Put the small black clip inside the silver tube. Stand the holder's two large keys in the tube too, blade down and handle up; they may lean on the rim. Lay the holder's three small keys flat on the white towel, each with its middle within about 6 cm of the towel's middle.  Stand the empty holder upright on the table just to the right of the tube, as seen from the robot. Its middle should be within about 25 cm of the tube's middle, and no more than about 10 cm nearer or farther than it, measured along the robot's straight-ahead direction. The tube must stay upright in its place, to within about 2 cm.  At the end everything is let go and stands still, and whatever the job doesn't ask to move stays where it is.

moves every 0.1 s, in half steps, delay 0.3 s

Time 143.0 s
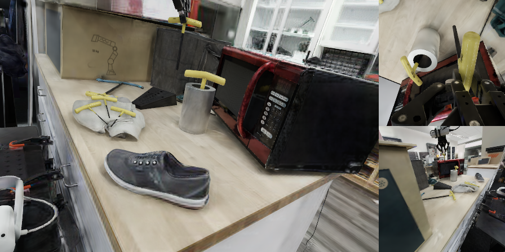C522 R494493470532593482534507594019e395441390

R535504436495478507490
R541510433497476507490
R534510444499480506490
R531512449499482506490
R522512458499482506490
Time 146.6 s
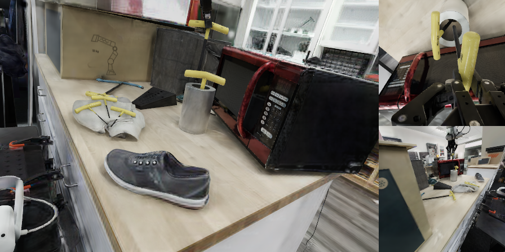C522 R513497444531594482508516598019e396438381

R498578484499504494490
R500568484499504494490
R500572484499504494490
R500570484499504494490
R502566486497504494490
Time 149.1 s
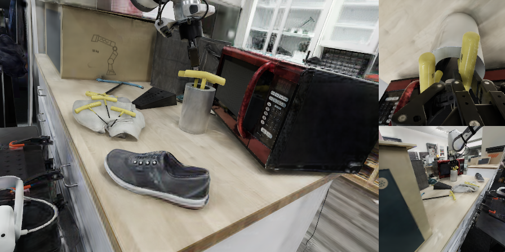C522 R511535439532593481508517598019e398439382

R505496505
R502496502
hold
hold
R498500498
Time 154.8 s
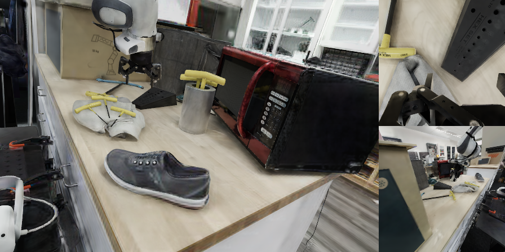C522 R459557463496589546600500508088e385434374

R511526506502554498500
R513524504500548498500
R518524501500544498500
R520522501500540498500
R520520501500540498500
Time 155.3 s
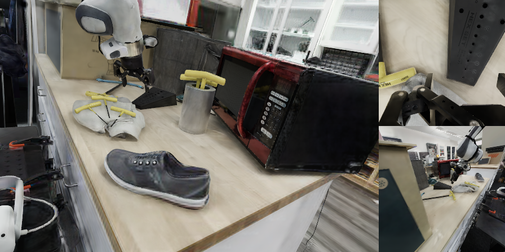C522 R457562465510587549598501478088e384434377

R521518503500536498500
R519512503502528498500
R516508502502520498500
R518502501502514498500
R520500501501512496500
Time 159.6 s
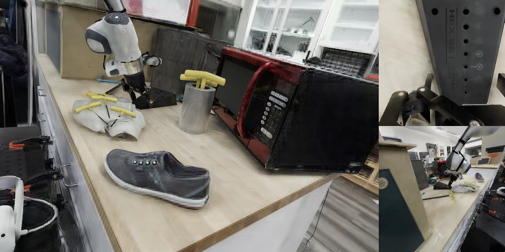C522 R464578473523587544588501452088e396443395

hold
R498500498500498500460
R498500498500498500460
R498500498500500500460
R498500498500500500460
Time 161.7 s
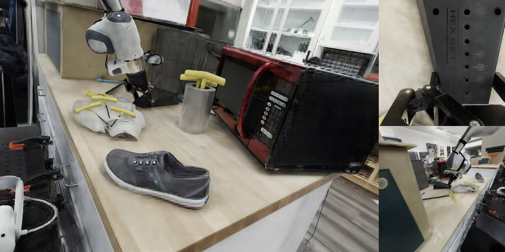C522 R467575473525587543589497454077e395442393

R438428394505490507490
R446452419503492508490
R450458420501488506490
R454460418501486506460
R456460407501486506460
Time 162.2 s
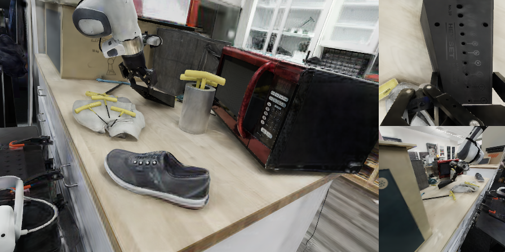C522 R464559460523586545591498458071e384434376

R500500500500500500460
R500500500500500500460
R500510516498500500469
R499512510498500500479
R503504510498500500488
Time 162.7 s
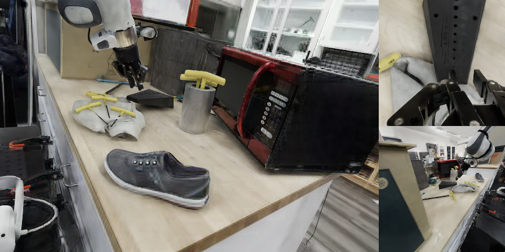C522 R460554449521586546592499461021e376431364

R504500512
R504500512
R504500512
R501500510
R501502508
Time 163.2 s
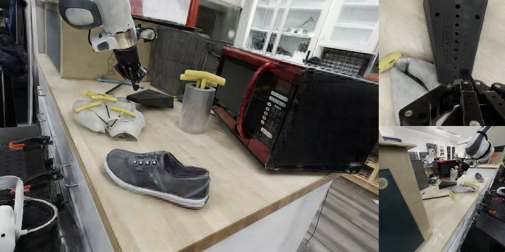C522 R460555449520587546592499462000e377432365

R501502504
hold
hold
hold
hold
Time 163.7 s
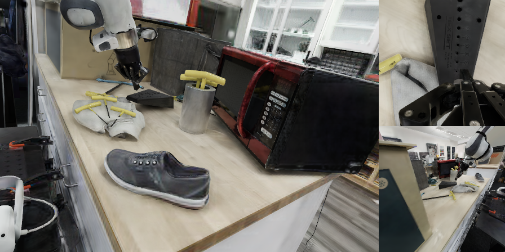C522 R460555451520587545593498463000e378432366

hold
hold
hold
R501502506493502505540
R504504512485504510540
R504508516480504513540
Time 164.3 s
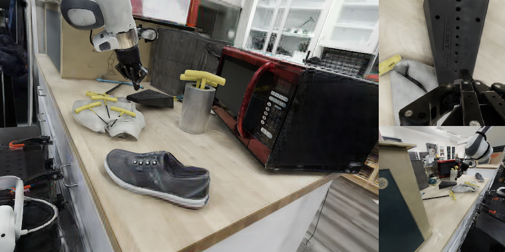C522 R460555451520587545592499462000e378432366

R503510510486504512540
R505512509484504514540
R505514507482504517540
R505512509480504517540
R508510511480506517540
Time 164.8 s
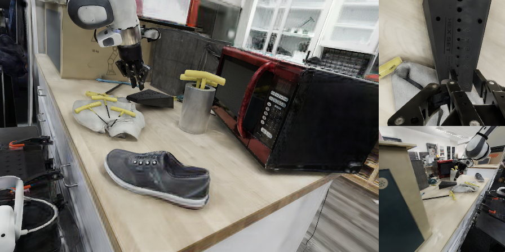C522 R461555453518591538592498460034e379432367

R505510507486504512531
R505508503491502509522
R502508498495500507513
R499506494495500507500
R497504494497500505500
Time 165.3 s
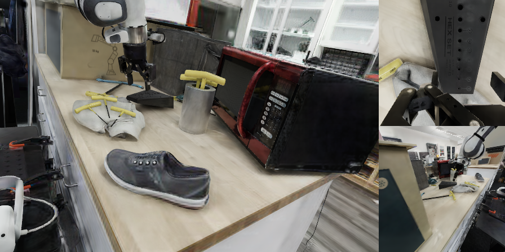C522 R461557456513595529591501458079e382432371

R497502494
R499500496
hold
hold
hold
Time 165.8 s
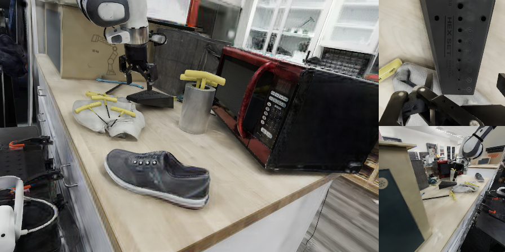C522 R462557456511595528590502457088e382433372

hold
hold
R498522502
R499538504502498498500
R501546506503498495500
R503548510503498493500
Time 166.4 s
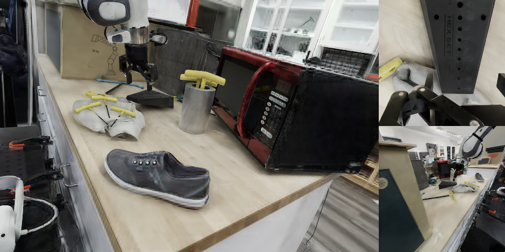C522 R461557455511596527590502457088e383433372

R503544510505498493500
R503538508505498495500
R501526506505498495500
R503520506503498495500
R503516508503498495500
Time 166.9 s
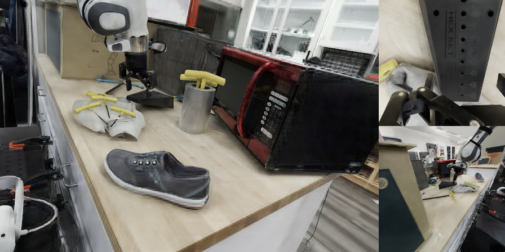C522 R462565456511596526590502457088e386434376

R503516508505498495500
R505516509505498495500
R505516509505498495500
R505512509503498495500
R505506507503498495500
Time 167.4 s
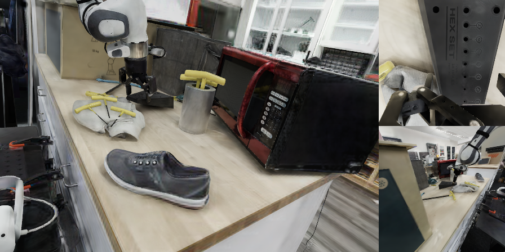C522 R462569457511596527590502457088e389435378

R505502507503498495500
R505500507503498495500
R505500507503498495500
R505500505503498495500
R503500506
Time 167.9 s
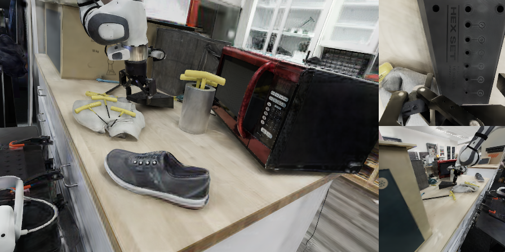C522 R462570457511596527590502457088e390436380

hold
hold
hold
R499500496
R499500494
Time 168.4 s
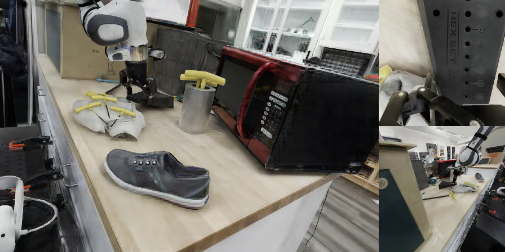C522 R462570459512595528591501458088e390436380

R499500496
R497500496
R498500498
R496500499
R498500498500500500460
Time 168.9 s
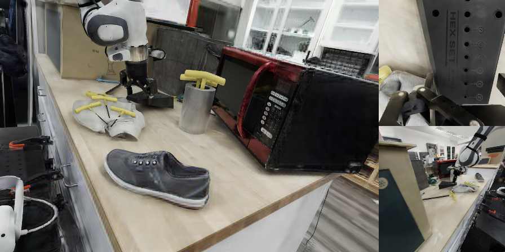C522 R463570458512595528591501458088e390436380

R498500498500500500460
R498498498500500500460
R500498498500500500460
R498498498500500500460
R498498498500500500460
hold
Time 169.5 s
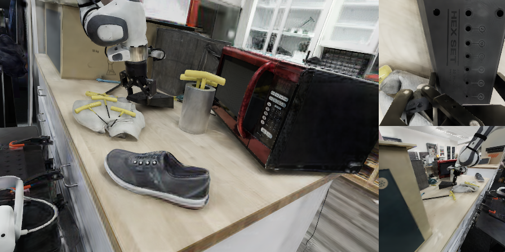C522 R462571458512595528591501458080e390436380

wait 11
R500464500
R500428498
R486392474502496500490
R472366449502494500490
R459380427502494500490
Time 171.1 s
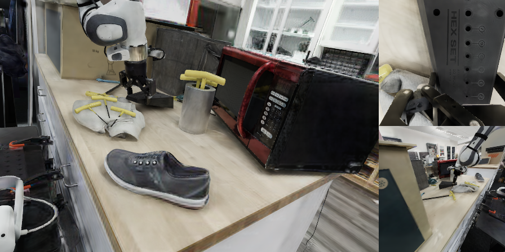C522 R462569458512595528591500458080e389435378

R450404410502492500490
R447430403502490500490
R460454419500490498490
R466460420502490498490
R472458419502488498490
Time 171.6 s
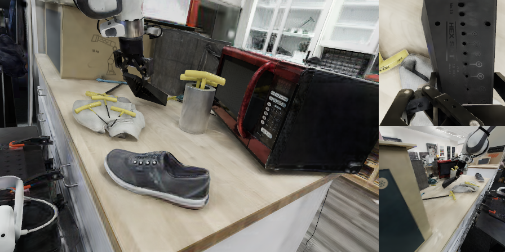C522 R456550449511594531593502462078e374432362

R473454411502488500490
R479458424502490500490
R490458419502490498490
R499462411502488498490
R507462400502486498490
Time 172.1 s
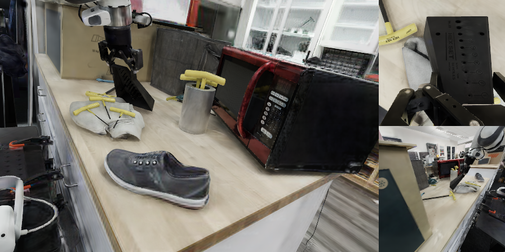C522 R450545437509594534595502467078e362433350

R511468413502488498490
R526474413501490496490
R538480414501488496490
R549484408499488496490
R547488420498490498490
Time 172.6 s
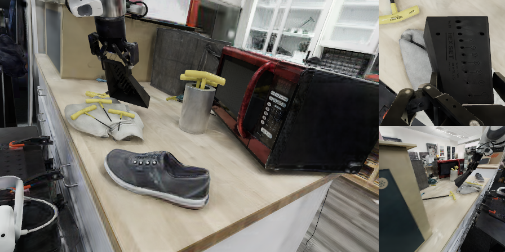C522 R449539422507592538597503475078e352437339

R556488425498490498490
R566486428500490498490
R581486421500490500490
R576490428498492500490
R582494425496492501490
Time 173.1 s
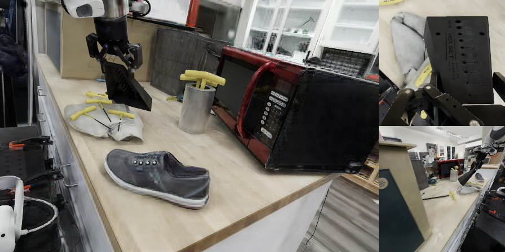C522 R455539410506591541598502482078e351438336

R586498423494490501490
R591498418494490501490
R580498428494492501490
R582500425494492503490
R584500425494490503490
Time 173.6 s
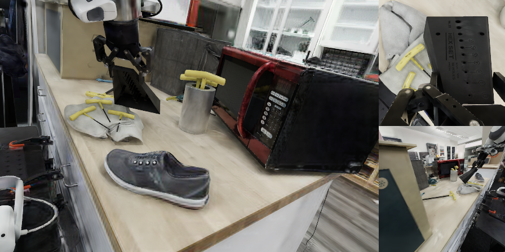C522 R464539400505590544599501487077e355437336

R591500420496490503490
R581498433498492502490
R588504439498492502490
R593510442498490502490
R600514441498488502490
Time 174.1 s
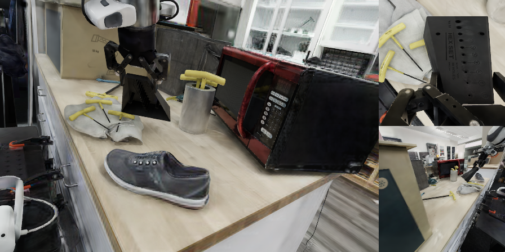C522 R475540387503589545600500493077e365434340

R589512448496490503490
R595522456494488503490
R602532463494488503490
R610542464496486503490
R596540466494488501490
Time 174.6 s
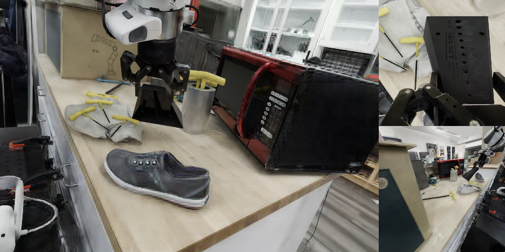C522 R487542379501588548600500498077e378433348

R595548476492488501490
R595554488492488503490
R600558495494486503490
R586550493494488503490
R588558493496488503490
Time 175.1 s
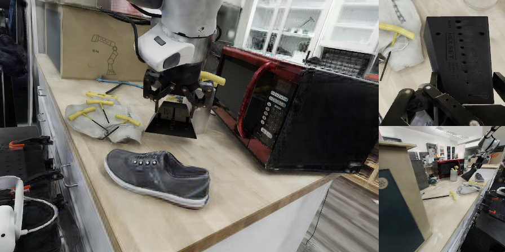C522 R498548377499587549600499504077e393435359

R589562499498488502490
R593572502498486502490
R579566499496488503490
R573576501496490503490
R565578503496492503490
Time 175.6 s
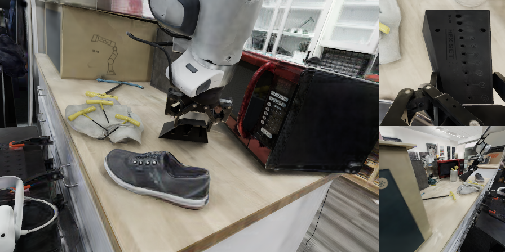C522 R511557379496586550599498510077e410442371

R557574504499492504490
R545558501499494504490
R536554499499494504490
R530550500
R524548498
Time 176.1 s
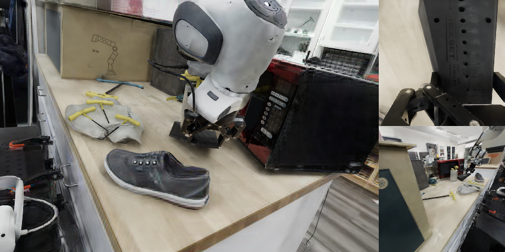C522 R519566381495587550599499513076e421450376

R522548499
R518544499
R518542497
R516542496
R514542496
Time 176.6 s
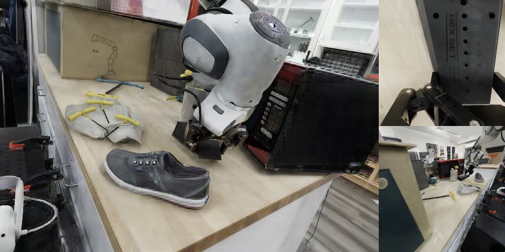C522 R522571381494587550599499515076e425454378

R514542496
R513538494
R513532494
R513528494
R513526494
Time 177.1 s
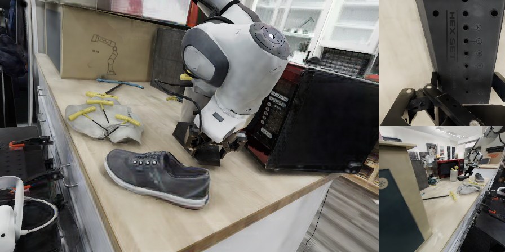C522 R523575382493586550599499515076e427456378

R513526494
R513526494
R511524494
R509518495
R505508495
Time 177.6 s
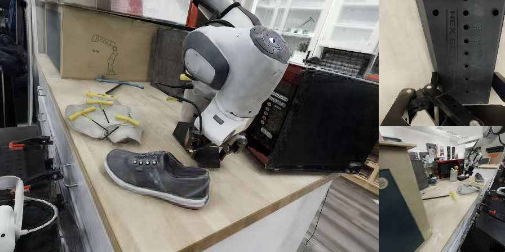C522 R523576382493586550599499515076e428457378

R501508496
R497508496
R497508496
R497508496
R497508496
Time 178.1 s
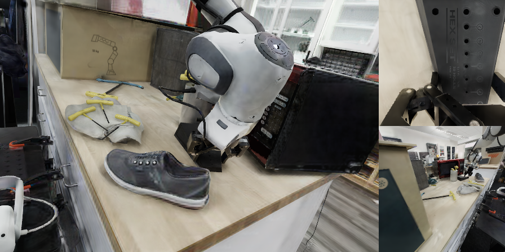C522 R524578381492586550599499516076e430459378

R497508496
R497508496
R497508496
R497508496
R497508496
R497508496498502500514
R497508496498502500512
R497508496498502500512
R498506498498502500507
R500496502
R500500500500500500500
hold
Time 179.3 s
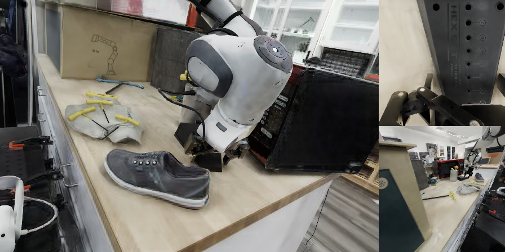C522 R524580381492587549599500516088e430459378

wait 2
R500472486
R502444471
R501408464498502500500
R494378460498504502500
R478342477497512505500
R464320491495520505500
R460354504497518505500
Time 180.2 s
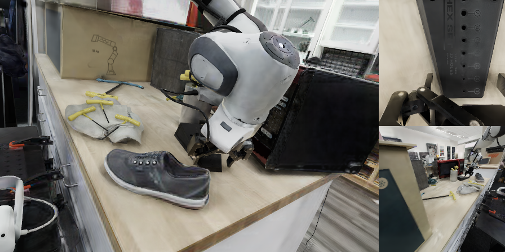C522 R526577376493588547599500516088e430459377

R443356514495520505500
R428358517493522507500
R404356520489526508500
R414388523495522505500
R401388529496524503500
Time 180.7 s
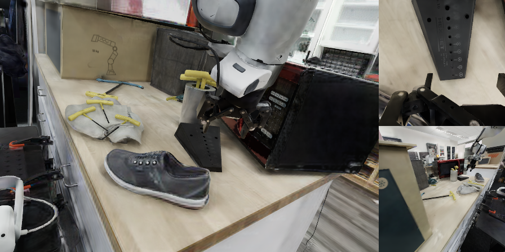C522 R527552372497591542600500506088e419448373

R380404534496526503500
R356408539492528503500
R377432540500522502500
R377446546504518499500
R383462542504516499500
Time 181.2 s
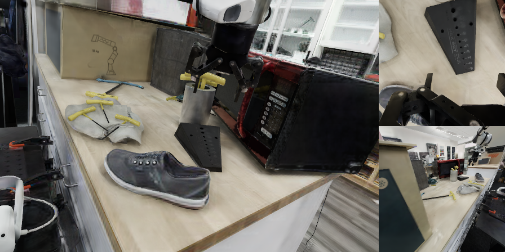C522 R514530374500595530599503490088e399437365

R381470540500516500500
R398476535502514500500
R398474533502514500500
R395472528500516500500
R389470527498518500500
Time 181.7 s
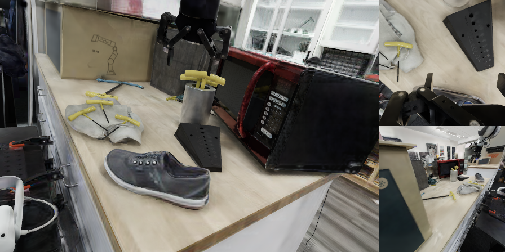C522 R500522380502596527598503481088e381432351

R402476522498514498500
R398474521498514500500
R391474518496516503500
R384472519494518503500
R399478513496514503500
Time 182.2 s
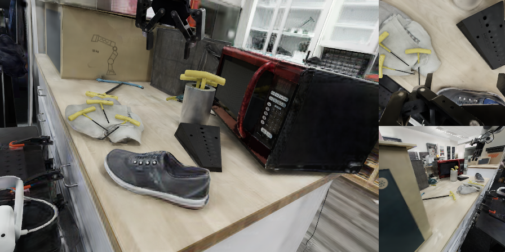C522 R487517386505597524596502472088e368433343

R397478513496514503500
R394478510494516503500
R390478510494516503500
R402482508494514503500
R410484505494514503500
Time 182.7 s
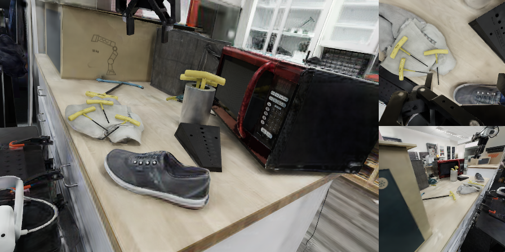C522 R473511392506598520593501464088e356436339

R419488500494512503500
R429492498496512503500
R437494495496510501500
R443496494496510501500
R448498491498508502500
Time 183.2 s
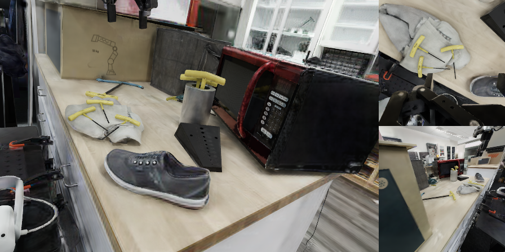C522 R459506396507599516590500457088e346439336

R454500491498506502500
R456502490498506502500
R458502490498506502500
R458502492498506502500
R462502491498506502500
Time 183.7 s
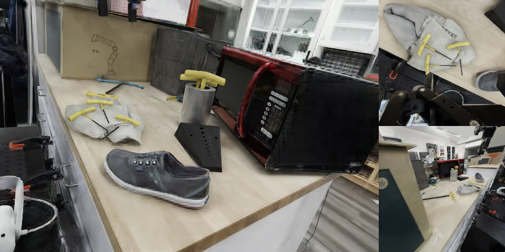C522 R455504397508599514589499455088e342441335

R466504489e469516496
R472506488e471514496
R474506488
R474506490
R473506492505502503500
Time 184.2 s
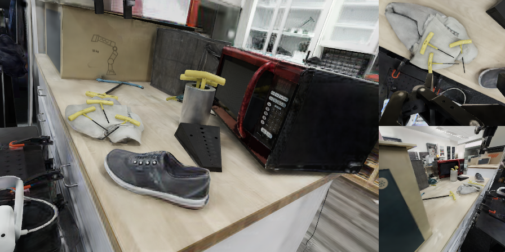C522 R452504398508599512588498453088e340442335

R477506493505502503500
R483502496
R490502498
hold
hold
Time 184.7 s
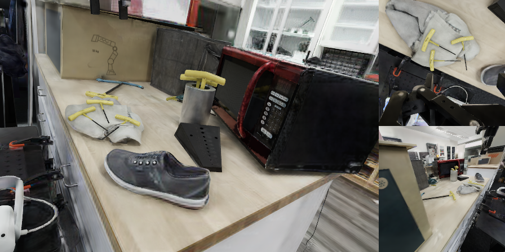C522 R450504397507599511588499452088e338443335

R504500501
R504500501
R505500503
R505500503
R505500503
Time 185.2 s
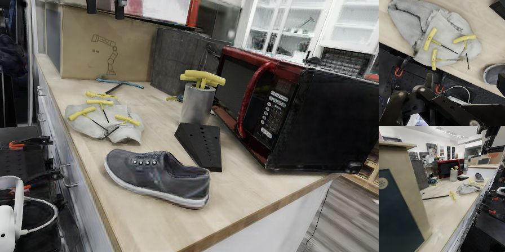C522 R448505396507599513587500451088e336444334

R505500503
R505498503
R505498503
R505496503
R505496503
R503494504
R503496504
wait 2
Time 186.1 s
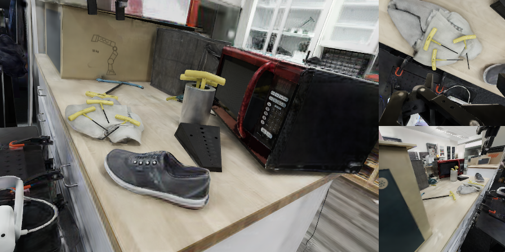C522 R449505396507599512587500451088e337444335

hold
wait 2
R506526485498496500460
R510552472496494503460
R512556470496492501460
R517574461494488499460
